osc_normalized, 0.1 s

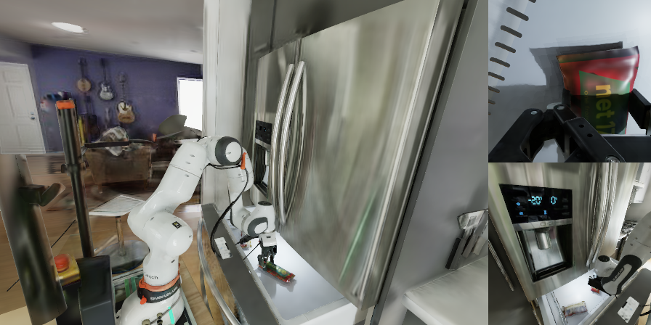R 521 29 -172, 11 -10 -99, 95 30 8, 59. Camera -109 -624 600, 54 80 -26, 84 -54 7

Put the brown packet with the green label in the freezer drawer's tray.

[-0.002, 0.002, 0.000, 0.000, -0.001, -0.006, 0.58]
